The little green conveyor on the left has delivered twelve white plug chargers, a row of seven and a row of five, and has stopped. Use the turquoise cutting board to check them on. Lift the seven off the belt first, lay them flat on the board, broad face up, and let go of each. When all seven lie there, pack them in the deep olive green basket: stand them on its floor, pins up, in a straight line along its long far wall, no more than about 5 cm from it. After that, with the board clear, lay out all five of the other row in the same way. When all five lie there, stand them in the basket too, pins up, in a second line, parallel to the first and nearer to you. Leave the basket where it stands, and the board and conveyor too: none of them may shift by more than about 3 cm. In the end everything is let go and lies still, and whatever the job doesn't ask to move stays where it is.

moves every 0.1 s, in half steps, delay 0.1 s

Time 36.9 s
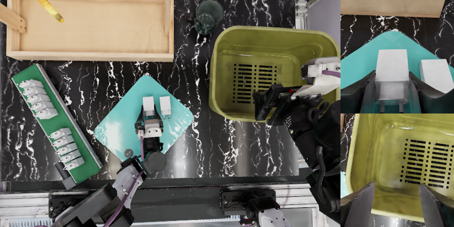C588 R563622269493564577599497511057 L487681259493515599600502506036

L495526497
L495520497
L495514497
L495510497
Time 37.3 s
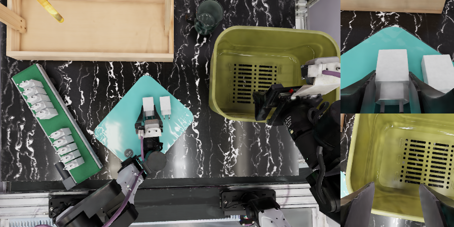C588 R563622269493564577599497511057 L486683259493515599600502507036

L495510497
L495510497
L495510497
L498508498
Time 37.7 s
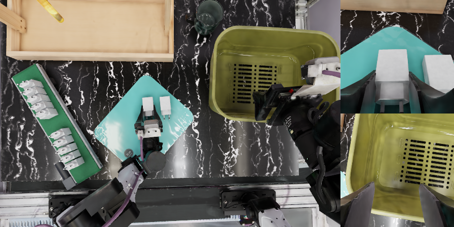C588 R563622269493564577599497511057 L486684259492515599600502508036

L500502498
hold
hold
hold
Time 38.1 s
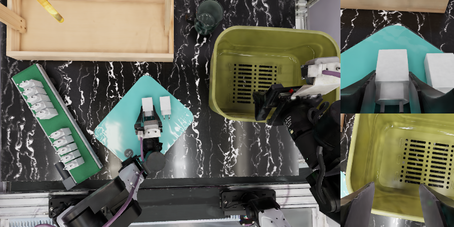C588 R563622269493564577599497511057 L486684258492514599600502508036

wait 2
L502504500
L502506500
L502506500500502502514
L502506500
L502502502500500500496
